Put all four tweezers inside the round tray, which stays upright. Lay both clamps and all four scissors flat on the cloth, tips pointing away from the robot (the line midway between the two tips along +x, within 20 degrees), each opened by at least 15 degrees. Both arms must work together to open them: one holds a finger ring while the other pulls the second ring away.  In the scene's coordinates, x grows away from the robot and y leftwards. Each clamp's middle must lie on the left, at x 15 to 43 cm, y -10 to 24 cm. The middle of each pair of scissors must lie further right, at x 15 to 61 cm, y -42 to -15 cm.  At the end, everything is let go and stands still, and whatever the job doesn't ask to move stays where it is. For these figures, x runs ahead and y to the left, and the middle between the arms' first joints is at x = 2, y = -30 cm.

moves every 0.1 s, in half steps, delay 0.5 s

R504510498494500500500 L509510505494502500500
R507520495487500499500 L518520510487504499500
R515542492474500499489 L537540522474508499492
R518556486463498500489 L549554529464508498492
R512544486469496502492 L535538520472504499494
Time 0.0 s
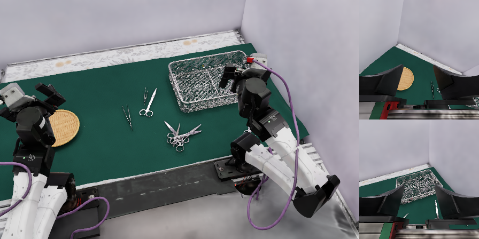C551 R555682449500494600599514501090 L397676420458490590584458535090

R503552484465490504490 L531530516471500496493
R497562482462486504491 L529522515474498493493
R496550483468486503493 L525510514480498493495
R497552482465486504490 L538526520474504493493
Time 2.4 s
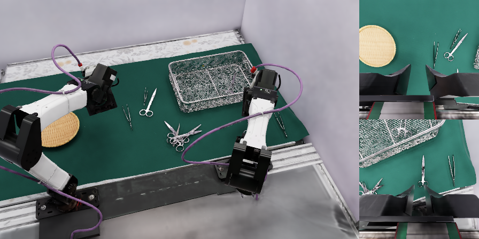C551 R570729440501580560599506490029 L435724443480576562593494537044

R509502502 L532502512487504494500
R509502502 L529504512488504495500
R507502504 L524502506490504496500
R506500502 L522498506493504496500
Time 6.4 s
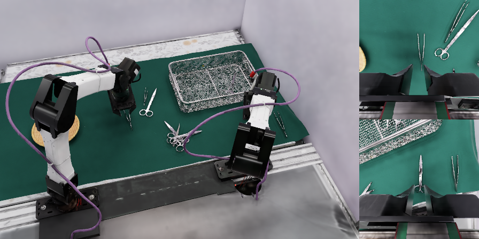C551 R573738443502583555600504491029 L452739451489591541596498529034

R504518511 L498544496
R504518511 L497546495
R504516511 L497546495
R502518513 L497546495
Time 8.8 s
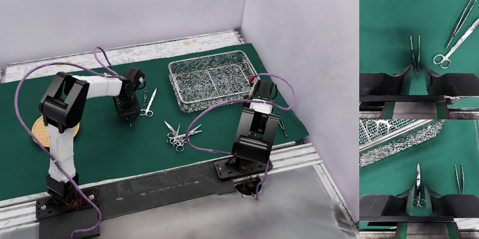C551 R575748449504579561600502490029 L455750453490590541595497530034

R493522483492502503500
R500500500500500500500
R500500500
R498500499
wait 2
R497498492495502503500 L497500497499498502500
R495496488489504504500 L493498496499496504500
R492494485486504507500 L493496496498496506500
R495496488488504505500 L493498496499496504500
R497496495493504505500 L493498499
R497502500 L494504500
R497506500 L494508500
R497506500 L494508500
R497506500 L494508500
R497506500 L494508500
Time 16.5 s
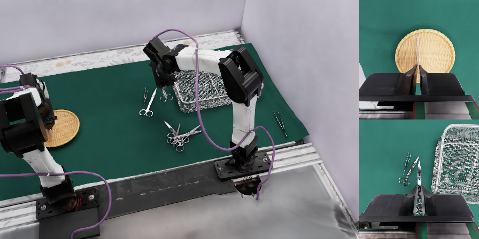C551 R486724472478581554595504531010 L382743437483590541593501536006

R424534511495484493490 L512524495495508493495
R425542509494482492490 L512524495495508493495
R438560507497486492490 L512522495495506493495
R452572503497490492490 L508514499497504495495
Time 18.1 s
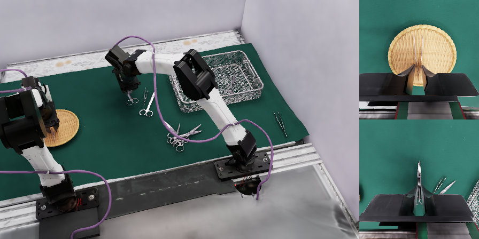C551 R451741481472583548590505544010 L384747437488591540594498533021

R504534498 L497496500
R504532498 L497496500
R504530498 L497494503
R505528497 L497494503
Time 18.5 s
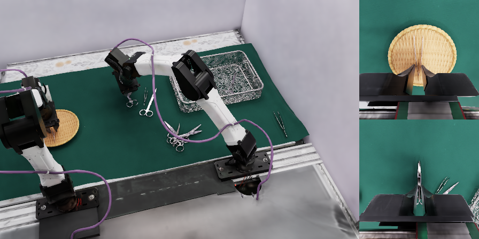C551 R450744481472583548590505544010 L384748437488591540594498533021

R505526497 L497494503
R505526497 L499494504
R505524497502498494514 L499494504
R506516500501498496511 L499494504
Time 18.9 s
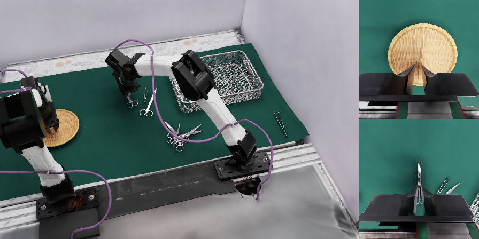C551 R450745481472583548590505544010 L383748436488591539594498533021

R505506504503500497509 L499494504
R505498507 L497496503
R505496507 L497496503
R505498504 L497498503
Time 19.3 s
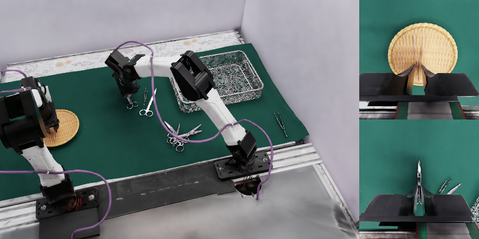C551 R450747480472583548590505544010 L384748436488591539594498533021

R503498503 L497498503
L497498503
hold
hold
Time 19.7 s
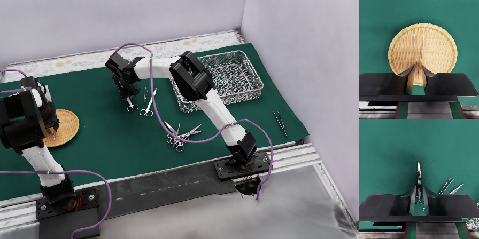C551 R450748480473583548589504545020 L383747436488591540594498533021

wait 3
R496478502502500504500 L496480507507500504500
R492458506506500508500 L494458516515500508500
R496430499508494512500 L493420523523500510500
R500402494510488516500 L492394527528500511500
R521402476506478511500 L514414523523508510500
R534404461504466511500 L536450516516516506500
R529424458502466510500 L544492504504518501500
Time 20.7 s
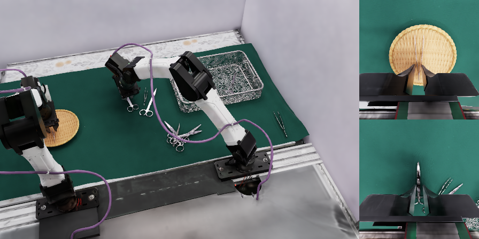C551 R450748480473583549590503545020 L383746437487590541594498533021

R531454458498464506500 L563518504503530500500
R529476461497462503500 L570526505508536499500
R525500466496470505500 L586528511514546499507
R514508475499480507500 L595524522520550499507
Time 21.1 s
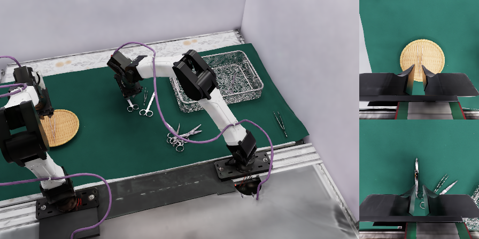C551 R454744478472583548587501549020 L381730442481581555595500533021

R492488491501488514500 L597518532525552498507
R482474500504492517500 L597518535527552497500
R476460503505494518500 L597516532528552495500
R480462501504494517500 L597512535529552494500
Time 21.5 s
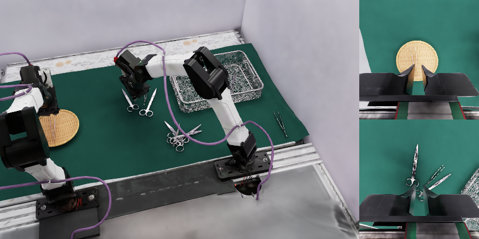C551 R461742471468585542579500561020 L389729443487579560598501521022

R484462500502496515500 L599512533529554491505
R486462498501496514500 L600510532528554490505
R487464499502496513500 L601512530528556490507
R490474502502498510500 L602518529525556487500
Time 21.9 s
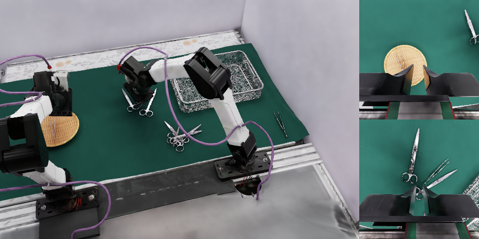C551 R464746469468586539576499565020 L401731446501573568600500498029

R496490502 L605526526523556486505
R501506498 L605526523522556484500
R504512498 L605522520523556483500
R504510498 L606518519523558483500
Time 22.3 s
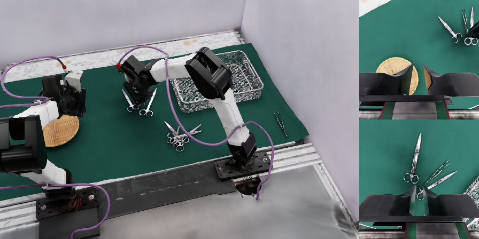C551 R463744469464585539575501566020 L414731450519564575597500475034

R503508500 L599516515521558482500
R503508500 L593516510520558480500
R503508500 L570508505517546483500
R503508500 L564502506516540485506
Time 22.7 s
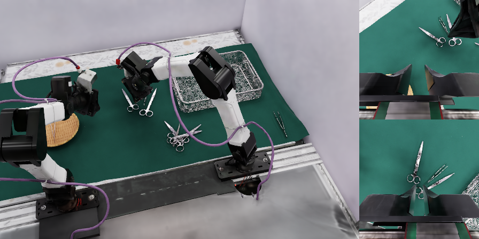C551 R461740469460582540574504567020 L426733455540555574588499453040

R503508500 L560496510518534486506
R503508500 L559500512515532486500
R503508500 L549504505511526488500
R503508500 L540508500508520491500
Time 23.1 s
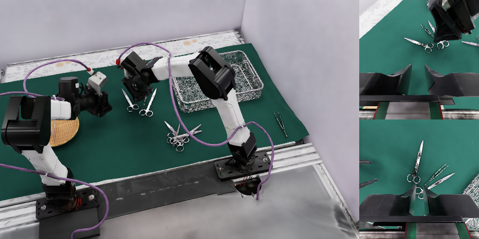C551 R461740469460582540574504567020 L437736458559547566575497434040

R503508500 L533508499507516492500
R503508500 L531514498505514494500
R503508500 L530520497504512495500
R501508498 L528522495504510495500
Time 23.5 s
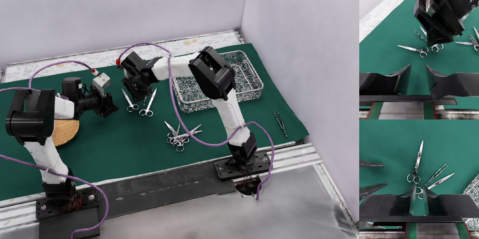C551 R461740469460582540574504567020 L443737460569540560567498426045

R501506498 L527520494502510494500
R501504498 L524518491501508496500
L521516489498508496500
L519514487498508496500
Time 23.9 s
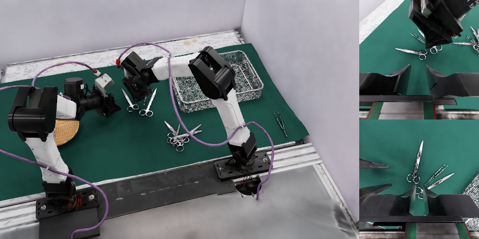C551 R461740469460582540574504567020 L445738461571538559564498423045

L518516486495508496500
L516516488495508496500
L518516486495508496500
L515514486497506495500
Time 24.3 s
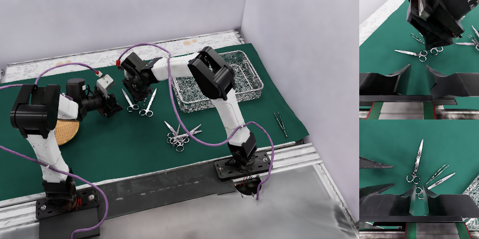C551 R462741469460583539574504567020 L446739462572536559563500423045

L512508489498506496500
L507504492
L504506490
L501508490
L499508492
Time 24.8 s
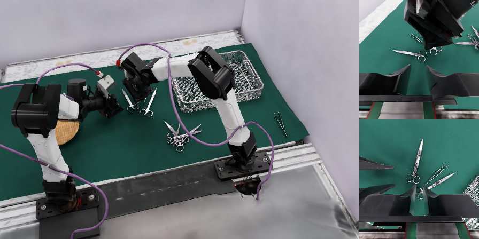C551 R462741469461583539574504567020 L447740461573537558562500422045

L500506494
hold
hold
hold
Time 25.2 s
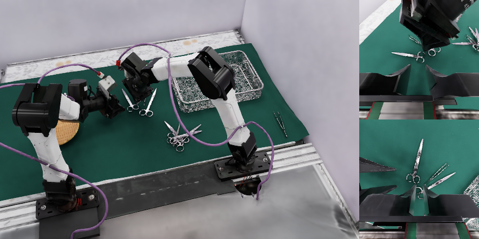C551 R462741469461583539574504567020 L448740461575535556560500420045

R498508506 L516510509
R495516509500498500500 L531516516497500500500
R494518510 L534514519
R491522511 L526512528
R489516512 L513500540509496502500
R488510514505498504500 L509498548511494502500
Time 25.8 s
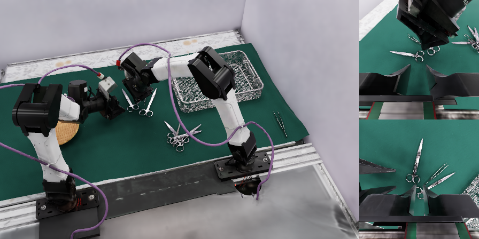C551 R462741469461583540574503567020 L449741460575535556560499420045

R488508514506498505500 L507498543511494502500
R489508512505498504500 L505492539511494502500
R492512512505498504500 L502494534509494502500
R495518509 L498500530507494501500
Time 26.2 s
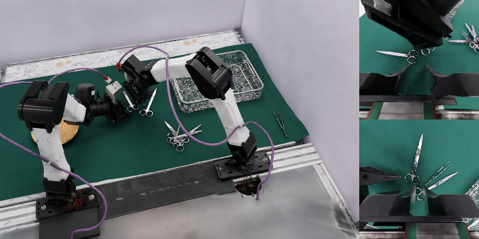C551 R462745469463585538575503567020 L454747458577538551557493418045

R496520507 L496504529506494502500
R496520507 L494508524504494501500
R496520507 L494512522502494504500
R495514509 L493510517500494503500
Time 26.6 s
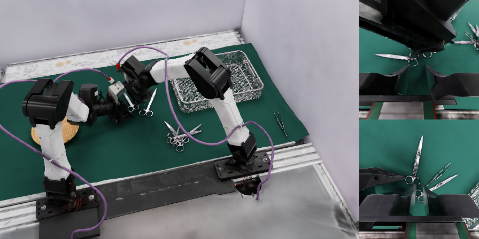C551 R461746470462584539574503567020 L456748460577537551557495418045

R496510507 L492510515497494503500
R498510506 L492510515496494505500
R500510506 L492510512496494505500
R500510506 L492510512496494505500
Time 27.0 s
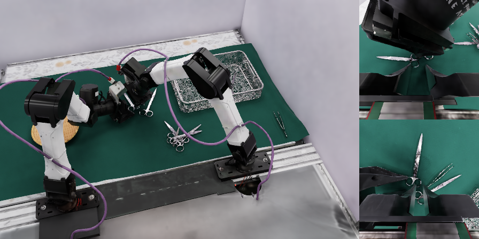C551 R461748470462584539574503567020 L457748462578535553557497418045

R500510506 L494510510496494505500
R502510504 L493510508496496505500
R503510503 L495510503496496502500
R504510501 L496510499
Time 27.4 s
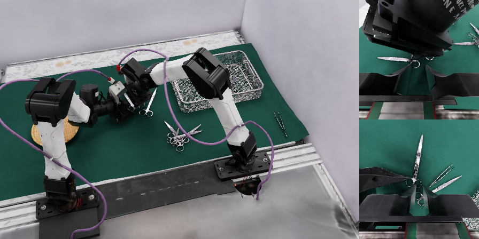C551 R461748470461583539574503567020 L457748463578534553557498418045

R504510498 L495510496
L497510495496500502460
L497510495496500502460
R501502498498500499480 L497510495496500502468
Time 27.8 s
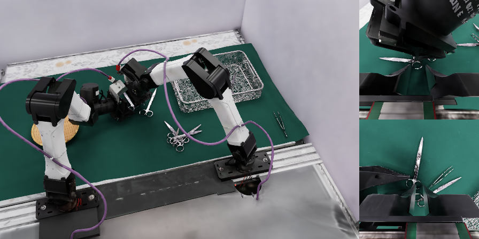C551 R460748471460582540574503567020 L457748464577535554558499419045

R501502498498500499480 L497510495496500502473
R501502496497500500488 L497510495496500502473
R498502493 L497510495496500502473
R498502493 L497508495
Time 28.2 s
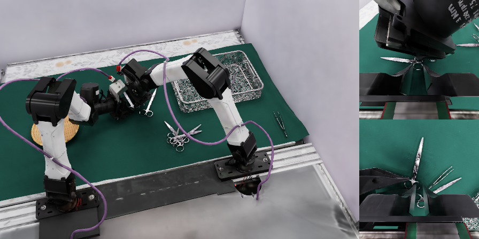C551 R461749471460582540574503567020 L456748465576535555559499419030

R498502493 L497508495
R498502493 L498510493
R498502493 L498510493
R500502494 L498510493
